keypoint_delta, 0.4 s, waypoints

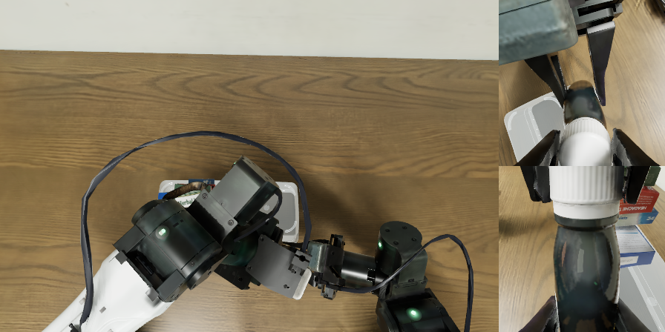R 69 597 48, -92 31 25, 22 -14 97, 32. L 35 531 45, 51 86 -4, -42 21 -89, 30. Camera 765, 0 94 34, 100 0 0

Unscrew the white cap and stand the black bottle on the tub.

R500498502502499507499500493 L500500500492504482508496518
